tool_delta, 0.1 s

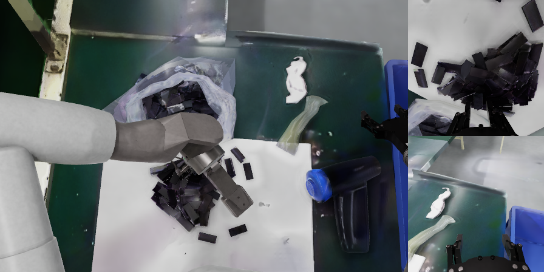R 393 943 345, -18 59 79, 98 2 21, 70. L -23 1011 239, -7 100 6, -75 -1 -66, 28. Camera 1051, 0 96 30, 100 0 0

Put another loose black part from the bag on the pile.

L474488473501500508523
